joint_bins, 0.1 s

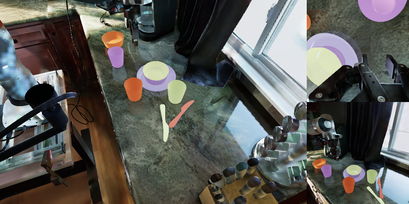R joints 10 3 6 -125 -17 121 33, 501 92 117, -6 -27 -96, 11 96 -27, 36. Camera 321 -673 670, 20 57 -79, 94 -34 0

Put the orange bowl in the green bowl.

133 127 133 128 129 127 134 102
